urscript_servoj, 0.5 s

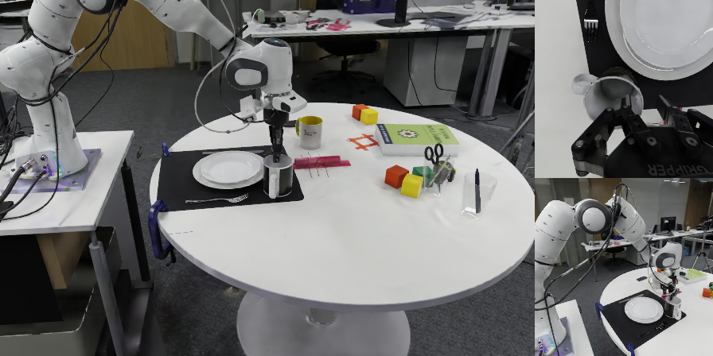R joints -19 37 12 -100 -9 136 -3, 662 -90 95, 1 2 -100, 0 100 2, 44. Camera 549 -1298 734, 6 86 -51, 100 -7 0
servoj([-0.3377, 0.6503, 0.2181, -1.7397, -0.1634, 2.3732, -0.0570])
rq_move(125)

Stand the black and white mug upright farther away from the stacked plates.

servoj([-0.3299, 0.6592, 0.2061, -1.7408, -0.1808, 2.3868, -0.0461])
rq_move(242)
